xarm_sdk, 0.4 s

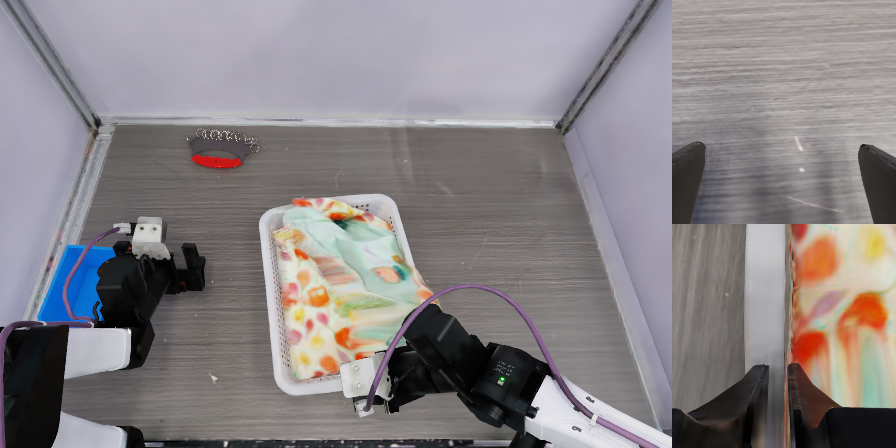R 133 -71 109, 7 71 -70, 95 17 26, 12. L 365 296 42, 91 -8 -40, -6 -100 6, 89. Camera -11 -2 841, 49 -1 -87, 0 -100 1
right.set_servo_cartesian([132.6, -71.3, 109.2, 159.5, -41.7, 114.0])
right.set_gripper_position(113)
left.set_servo_cartesian([365.1, 295.8, 42.3, 172.1, -65.9, 3.6])
left.set_gripper_position(850)

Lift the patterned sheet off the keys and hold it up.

right.set_servo_cartesian([133.7, -72.6, 108.2, 160.0, -41.5, 113.3])
right.set_gripper_position(383)
